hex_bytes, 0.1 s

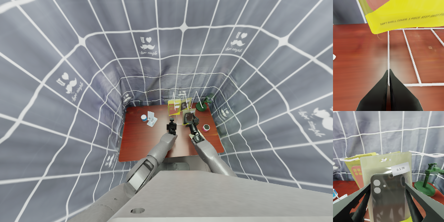R 200 736 374, -17 -1 98, 98 8 17, 76. L 51 959 405, 0 57 82, 100 0 1, 4. Base. Camera 973, 0 87 50, 100 0 0

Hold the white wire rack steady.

7EE80B8238008008004BB800800800800800800FFF800800800
